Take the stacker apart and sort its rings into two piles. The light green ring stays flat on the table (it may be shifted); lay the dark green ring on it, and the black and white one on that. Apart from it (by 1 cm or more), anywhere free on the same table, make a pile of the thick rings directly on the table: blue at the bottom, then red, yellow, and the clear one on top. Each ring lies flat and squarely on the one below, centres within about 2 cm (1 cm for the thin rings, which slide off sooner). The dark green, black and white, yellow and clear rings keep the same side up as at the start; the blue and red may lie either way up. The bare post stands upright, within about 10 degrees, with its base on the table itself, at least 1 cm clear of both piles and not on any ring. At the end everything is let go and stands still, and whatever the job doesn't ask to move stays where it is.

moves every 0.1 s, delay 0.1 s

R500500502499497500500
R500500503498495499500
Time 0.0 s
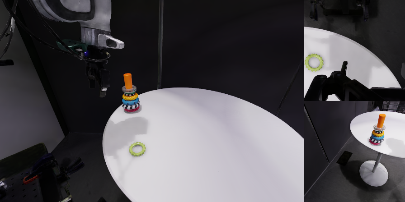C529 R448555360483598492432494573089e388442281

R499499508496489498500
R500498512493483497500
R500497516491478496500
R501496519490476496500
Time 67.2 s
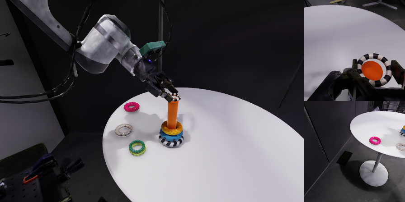C529 R523555352573559465457500410059e411450300

R499489497
R499494498
R500498499
hold
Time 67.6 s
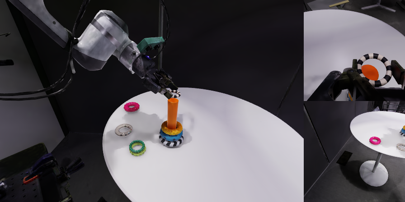C529 R522551352574557465457500410059e409449299

R502501501
R502501501
R502501501
R502501501
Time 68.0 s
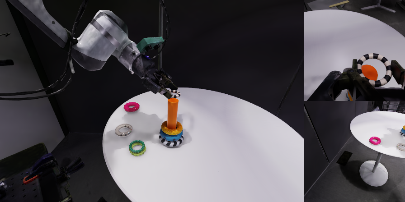C529 R522551351574557465457500410059e409449299

R502501501
R501502501
R501502501
R501502501
R501502501
R501502501
R501501501
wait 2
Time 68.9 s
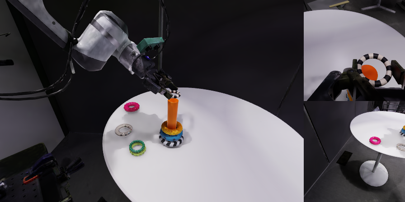C529 R522552351574557465457499410059e409449299

hold
R495500499
R488500496500501500490
R474500490500502500490
R461499484501504500490
R457497482501505500490
R451498479501505500490
R448501477502506500490
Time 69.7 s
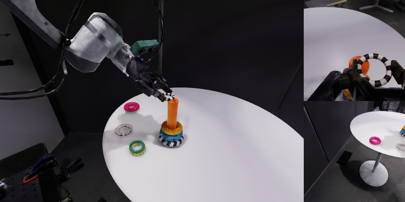C529 R516553349573557463456498410059e407447297

R446504475502506500490
R449514476502507500490
R453523477501507500490
R457529479501507500490
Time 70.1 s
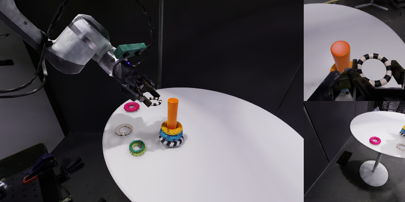C529 R504556344572557460452499412059e402445294

R465536483501507500490
R471540486501506499490
R477543489501506499490
R481546491501506499490
